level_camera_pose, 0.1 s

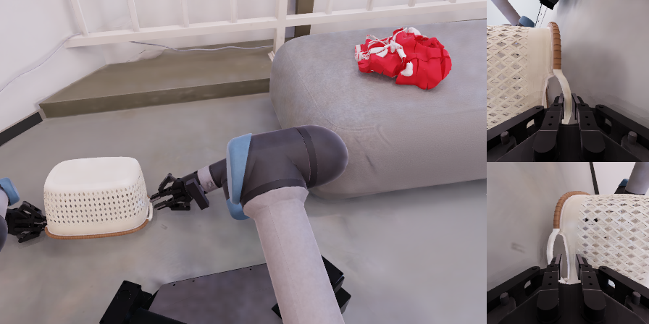R -260 895 724, -90 39 -18, -43 -86 29, 21. L -577 920 661, 91 36 19, -25 87 -43, 11. Camera 965, 0 71 71, 100 0 0
R435724431410539482457414529021 L356730415591536519475587457011

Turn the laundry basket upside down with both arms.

R438707432415550484448419527022 L356730415591536519475586456000
